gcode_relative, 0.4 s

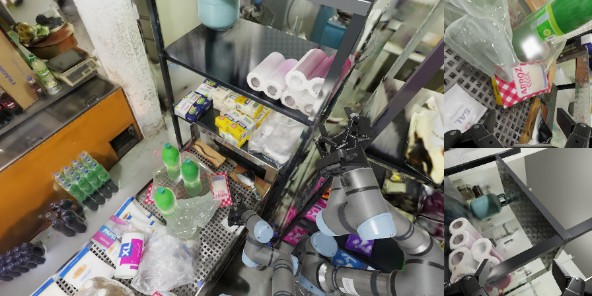R 239 -281 866, 72 -66 19, -41 -19 89, 88. L 448 -137 186, 71 -29 -65, 40 -59 70, 87. Camera 178 274 1341, 38 -45 -81, -76 -65 0

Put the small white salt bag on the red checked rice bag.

T1 G91 G1 X0.0 Y0.0 Z0.0 A0.0 B0.0 C0.0 S87.2
T2 G91 G1 X2.1 Y1.5 Z-19.7 A11.2 B1.5 C-11.6 S87.4
